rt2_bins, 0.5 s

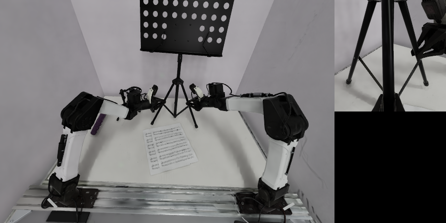R 474 -119 175, 51 74 -44, -81 59 6, 13. L 479 35 176, 43 -90 -10, -89 -44 11, 13. Camera -178 1 665, 76 1 -65, 3 -100 1

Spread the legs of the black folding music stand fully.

0 127 123 138 120 132 128 255 125 136 142 137 129 128 255
